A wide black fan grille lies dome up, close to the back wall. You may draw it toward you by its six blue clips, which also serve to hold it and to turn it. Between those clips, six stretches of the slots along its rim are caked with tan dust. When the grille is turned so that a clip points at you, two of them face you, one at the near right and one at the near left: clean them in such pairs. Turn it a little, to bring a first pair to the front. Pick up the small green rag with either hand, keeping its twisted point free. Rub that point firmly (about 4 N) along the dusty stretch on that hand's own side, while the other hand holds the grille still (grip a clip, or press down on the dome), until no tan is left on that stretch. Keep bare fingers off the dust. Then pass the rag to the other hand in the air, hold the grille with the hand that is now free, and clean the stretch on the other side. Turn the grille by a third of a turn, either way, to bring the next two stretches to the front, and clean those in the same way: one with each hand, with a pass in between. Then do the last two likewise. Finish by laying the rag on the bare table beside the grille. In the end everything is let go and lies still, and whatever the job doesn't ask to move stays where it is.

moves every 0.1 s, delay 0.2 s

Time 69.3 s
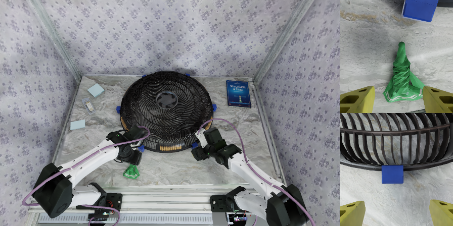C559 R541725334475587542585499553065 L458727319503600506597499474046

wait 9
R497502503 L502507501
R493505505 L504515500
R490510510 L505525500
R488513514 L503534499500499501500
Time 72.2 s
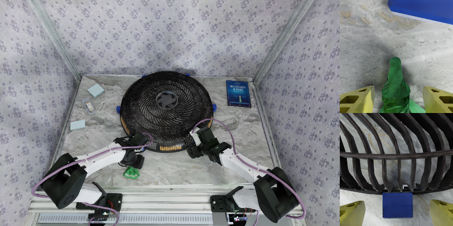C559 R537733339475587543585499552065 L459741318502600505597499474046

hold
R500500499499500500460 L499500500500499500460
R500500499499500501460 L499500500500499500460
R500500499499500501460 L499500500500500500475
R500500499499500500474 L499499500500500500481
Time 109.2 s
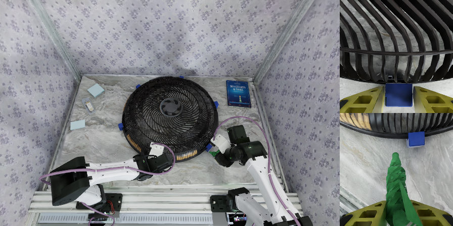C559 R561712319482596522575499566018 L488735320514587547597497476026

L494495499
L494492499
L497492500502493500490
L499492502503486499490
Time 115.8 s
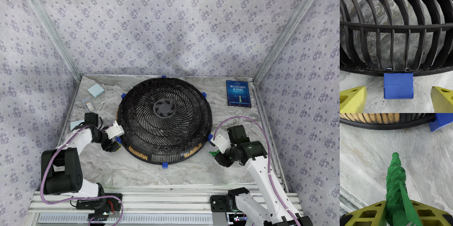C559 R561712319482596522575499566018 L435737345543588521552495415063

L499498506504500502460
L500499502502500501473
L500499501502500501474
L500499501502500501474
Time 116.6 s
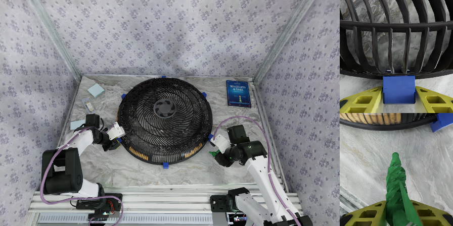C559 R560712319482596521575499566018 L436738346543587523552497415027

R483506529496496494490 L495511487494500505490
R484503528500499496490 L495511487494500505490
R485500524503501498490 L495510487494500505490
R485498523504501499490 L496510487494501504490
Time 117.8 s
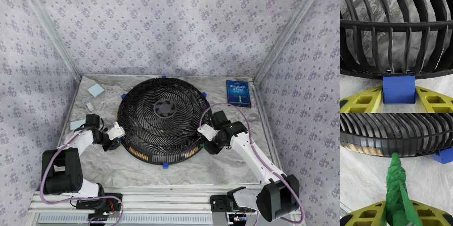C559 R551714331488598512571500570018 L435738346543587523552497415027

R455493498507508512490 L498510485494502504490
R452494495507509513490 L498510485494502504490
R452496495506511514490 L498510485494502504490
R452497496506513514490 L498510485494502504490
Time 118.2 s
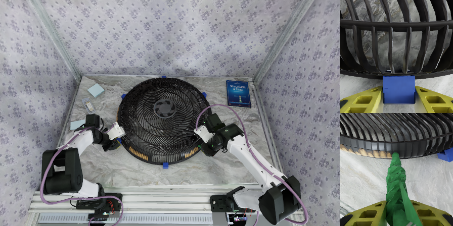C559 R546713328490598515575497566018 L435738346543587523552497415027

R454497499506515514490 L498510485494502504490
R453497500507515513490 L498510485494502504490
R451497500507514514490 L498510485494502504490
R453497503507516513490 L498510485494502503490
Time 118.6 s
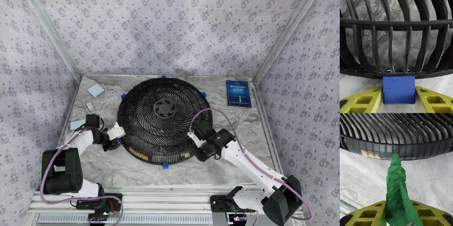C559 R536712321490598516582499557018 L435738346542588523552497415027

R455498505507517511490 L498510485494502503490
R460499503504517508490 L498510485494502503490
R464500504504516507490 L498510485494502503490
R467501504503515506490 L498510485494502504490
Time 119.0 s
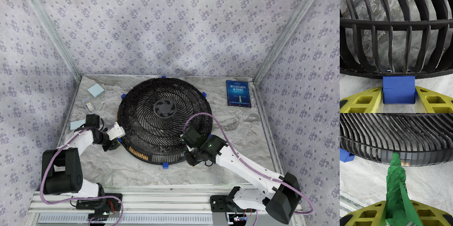C559 R526712318486597520588503548018 L435738346542588523552497415027

R475501505504512505490 L498510485494502504490
R481502507503509505490 L498510485494502503490
R497504498501506500490 L497510486494501504490
R510505490498505495490 L496510488494500504490
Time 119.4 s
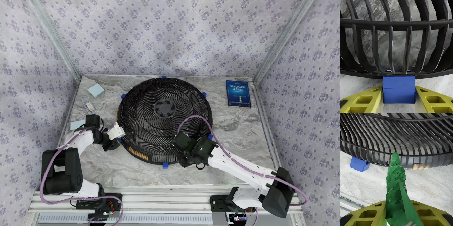C559 R519712317486597521592505540018 L435738346542588523552497415027

R520507484497502493490 L496509489495500504490
R529508480497501491490 L496507490495500504490
R536504485501498493490 L498498497499500502490
R540499491505495496490 L500489503502501501490
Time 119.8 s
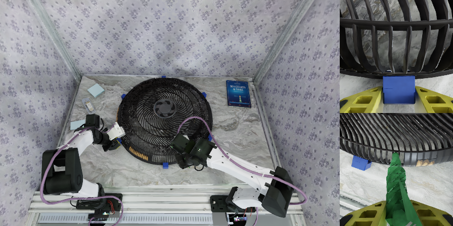C559 R520713314488598519593504537018 L435738346542588523552497415027

R542494498510491499490 L500489503502501501538
R543492504512489501490 L500489503502501501538
R537496505511489499490 L497486501502501501530
R529499504509490498490 L493484499
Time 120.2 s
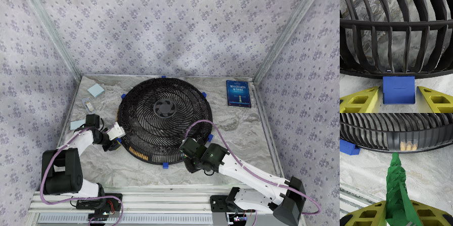C559 R531710312484596524591504542018 L436738346542587524552498415062

R517504502505492496490 L485477495
R512506501503495496490 L479472490
R508507500502497497490 L480475491
R508507500502498497490 L488481491
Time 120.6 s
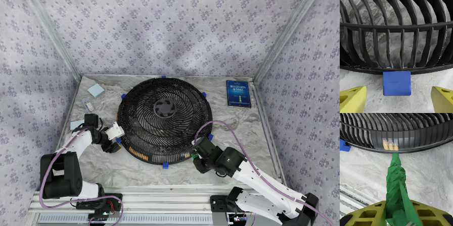C559 R536708312482594529587502548018 L433733345541588525553499415063

R508507500501499497490 L496489493499503499500
R507506501 L499493494499503499500
R505504502 L500493498
R503502502 L499493500
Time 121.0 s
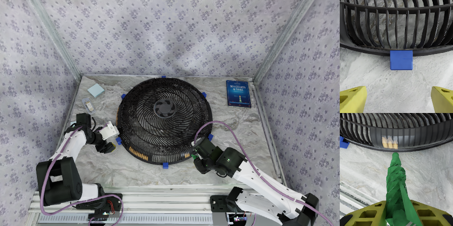C559 R537709312483594528587501550018 L430730343541588524553499415063

R502500502 L499492501
L499492501
L499493501
L499496501
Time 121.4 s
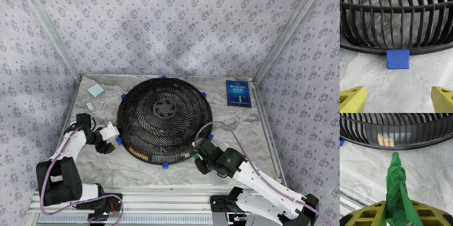C559 R538710312484594529587499550018 L430729342541588524552499414063

hold
hold
hold
hold
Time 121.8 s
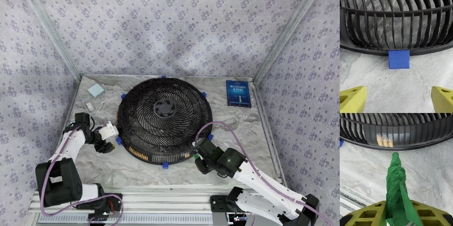C559 R539710312484594529587499550018 L430728342542587524551500414063

L497499498499498499500
L495499495
L505504501
L517509507499499499500
L523518511
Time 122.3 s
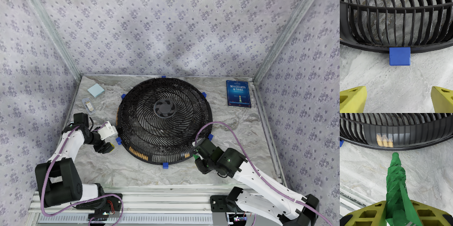C559 R538710312484594529587499550018 L428728342542587525553499415063

L522526513
L513528511499496500500
L506525507499496501500
L502517505500496501500
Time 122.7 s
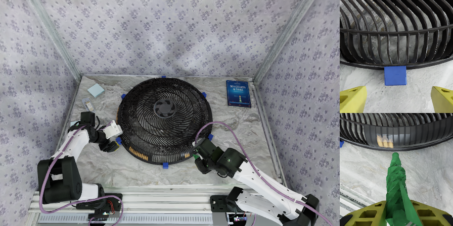C559 R538710312484594529587499550018 L435730344544587523551497414063

L500514503500497502500
L500514500499498502500
L500515498498498502500
L500515497498499502500
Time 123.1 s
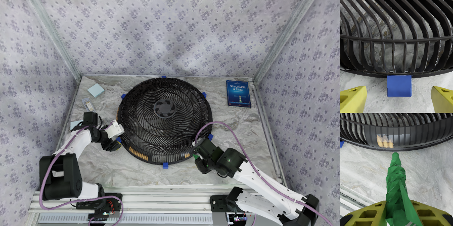C559 R538710312484594529587499550018 L436732346544586526552498415063

L500515497497499502500
L499512497498499502500
L498507500
L498503501
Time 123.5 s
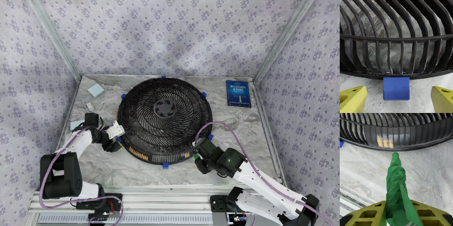C559 R538710312484594529587499550018 L436734346544586524553497415063

L499501501
hold
hold
hold
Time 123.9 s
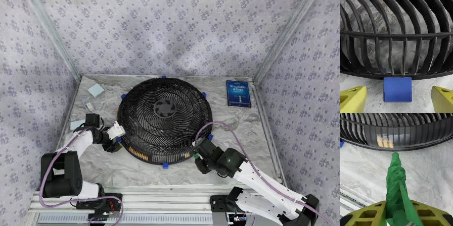C559 R538710312484594529587499550018 L436735346543587525553498416063

hold
L500500499499500500460
L500500499499500500460
L500500499499500500460
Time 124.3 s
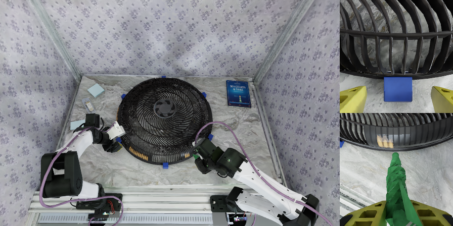C559 R538710312484594529587499550018 L436735346542587525554498416044

L500500499499500500473
L500500499499500500474
L500500499499500500474
R498504504498500499490 L499503495497500501490
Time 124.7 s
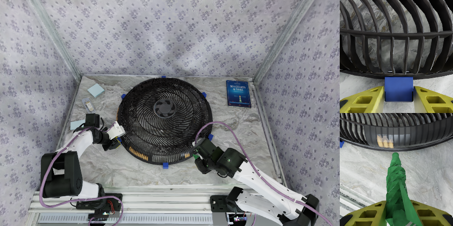C559 R538710312484594529587499550018 L436735346542587525554498416027

R496508508495500497490 L498506492496500502490
R493515515490499495490 L496509490494499503490
R488517521487497494490 L495513486492499503490
R483506522493496499490 L495513485492499503490
R479495521499496504490 L496512485492500503490
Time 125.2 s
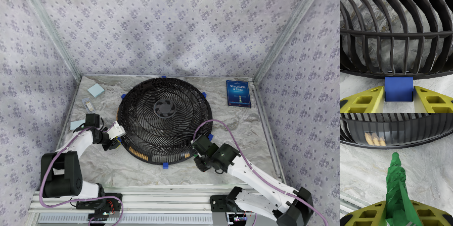C559 R540715315492597522588496548018 L436735346542587525554498416027

R478486518505496508490 L497512484492501503490
R476483522509497510490 L498512482492502502490
R470482521509498512490 L499512482492502502490
R465481521510498513490 L499512482492502502490
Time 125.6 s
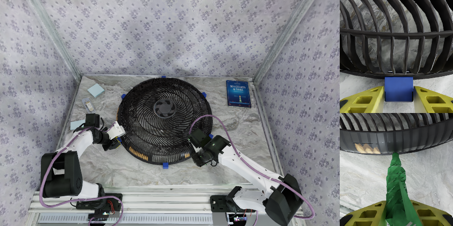C559 R538718319496599516587496548018 L436735346542587525554498416027

R456481517509501514490 L498513482492502503490
R448481513509504515490 L498513482492502503490
R441480510509506516490 L498513482492502503490
R438479510510509517490 L498513482492502502490
R441479512510510517490 L499512482492502502490
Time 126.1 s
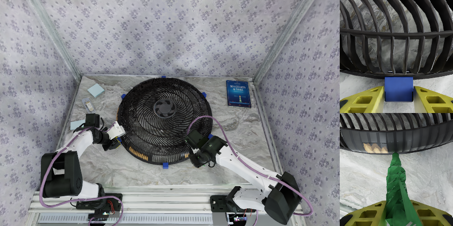C559 R535719317497599515588496547018 L436735346542587525554498416027

R442479513509510517490 L499512482492502502490
R453480516509509516490 L498512482492502502490
R460481518510507515490 L498512483492501502490
R473484510507504511490 L497512484492500502490
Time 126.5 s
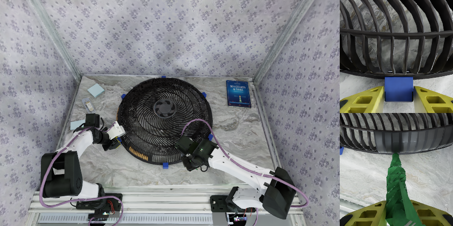C559 R528718314497599515592497540018 L436735346542587525554498416027

R483488500504502506490 L496512486493499503490
R493488496504499505490 L497510487493499502490
R502489492503498503490 L497508489494499502490
R515485496506495503490 L499499495497500500490
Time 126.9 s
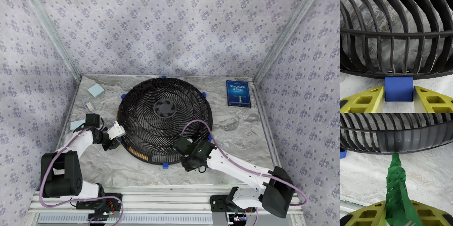C559 R526718313496599515593498536018 L436735346542587525554498416026

R525484498508492504490 L501490501501500499490
R532484500510489503490 L501491501500500499538
R535484504511487503490 L500491501500500500538
R527487503510487501490 L497487499501500500530
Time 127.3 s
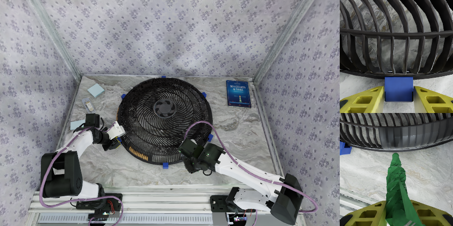C559 R530715312490597521592501539018 L436735346542587525554498416030

R520491502508488500490 L493481501
R510496499504490499490 L485472498504500499500
R506499499502493498490 L479463497506500499500
R502499498501495499490 L482464500507501499500
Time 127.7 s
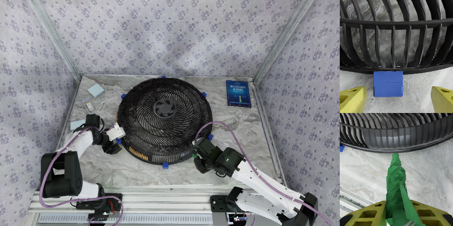C559 R538711313484594530588500547018 L435735342542589520554493416063

R501499497500497499490 L491471501506502499500
R501499497 L499480502505503498500
R501498498 L501483504505502498500
R501499498 L501483507506502498500
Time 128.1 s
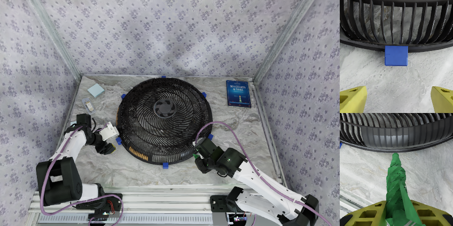C559 R539711313484594530587499549018 L429730341540589521555495417063

R501499498 L501483509506501498500
R501499498 L501482509507501498500
R501499498 L501484509506501498500
R501499498 L502489506505500497500
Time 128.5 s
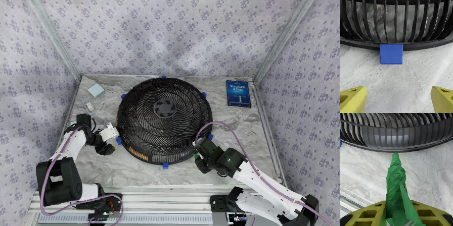C559 R539711313484594530586499550018 L430730340540589521554495416063

R501499498 L502495503502500497500
hold
hold
hold
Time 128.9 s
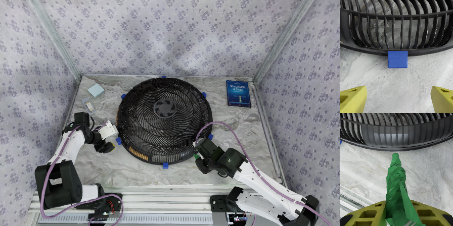C559 R539711313484594529586499550018 L430726342542587525553498415063

hold
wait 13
R493497503501503504490 L505495496496497500500
R488496505501507507490 L511490491493495499500
R472491511503517515490 L528475481484488496500
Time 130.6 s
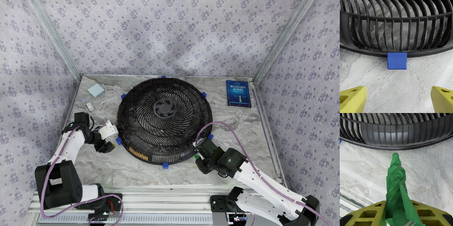C559 R539711313484594529586499550018 L430726342543587525553498415063

R457486518505525523490 L542461473477483495500
R442481524506533530490 L555452469469476494500
R436479530507540534490 L560451466462471493500
R434477535507544537490 L562457469457467493500
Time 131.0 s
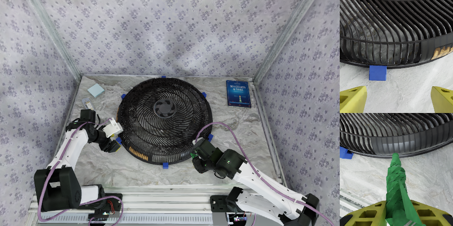C559 R531708314475591534593512536018 L443715338547587516559482422063

R433475537508547539490 L562462474454464493500
R436473538509546538490 L563467485452463492513
R439472537509545538490 L564470492451464492513
R453474533509538532490 L562471503452465491506
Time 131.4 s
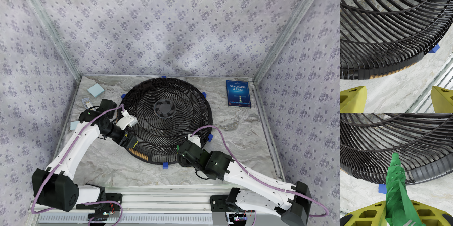C559 R515705319466582546593535506018 L462702333552585500572456446066

R467478528508531526490 L561472509453466491500
R481483521506521517490 L551477512458470492500
R489489516505514511490 L544481512463474493500
R493493511505509507490 L531491504472482495500
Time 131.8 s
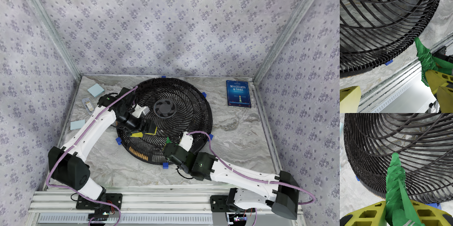C559 R501699326464570562577559479018 L484691338564574483575434498075

R494496509504506504490 L524499499480488497500
R495498507504504503490 L522511493488494499500
R495499507504504502490 L524520493493497499500
R495499505503503501490 L526529492496499499500
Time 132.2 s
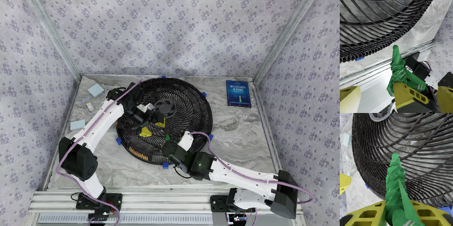C559 R501698327464567564574563476018 L491689339570568478572434523075

R497500503 L526531493
R499499502 L524525497
R500498501 L521519500502499498500
L515511502503498498500
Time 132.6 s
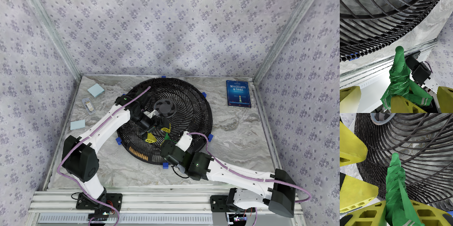C559 R500698329465565567573564475018 L497697336569567474572437528075

L510508502
L506506502
L505504501
L504503500
